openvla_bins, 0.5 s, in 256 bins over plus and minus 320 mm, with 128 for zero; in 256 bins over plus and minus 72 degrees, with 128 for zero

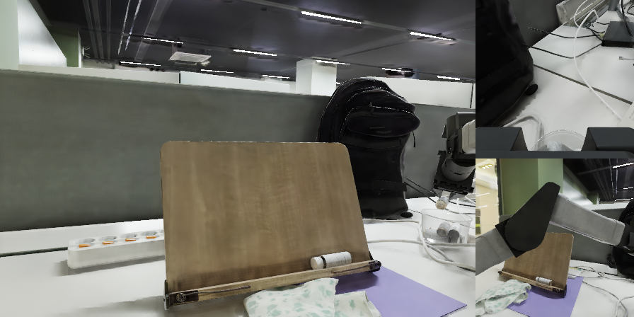R 537 98 814, 39 35 85, 84 23 -48, 17. Camera 281, 3 -99 -10

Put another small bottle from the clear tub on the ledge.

110 125 102 124 111 123 9
